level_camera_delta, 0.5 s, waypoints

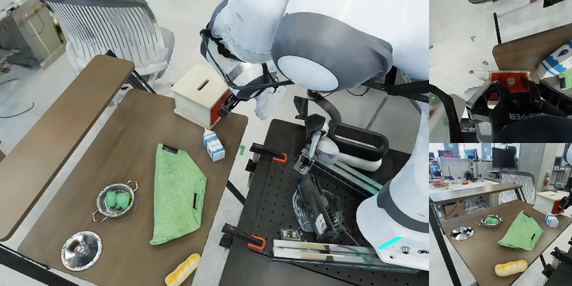R 38 741 689, -35 91 24, -55 1 -83, 56. Camera 794, 0 80 60, 100 0 0

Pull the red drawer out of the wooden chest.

R499498498500501500460
